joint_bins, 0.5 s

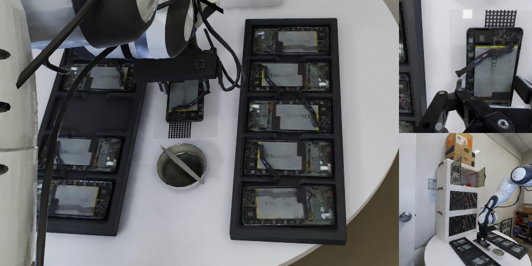R joints -3 56 0 -99 0 154 -5, 637 -32 24, 0 -2 -100, -5 100 -2, 71. Camera 0 -207 864, 53 14 -83, 8 -99 -12

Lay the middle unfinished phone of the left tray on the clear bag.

128 131 128 129 128 130 127 140
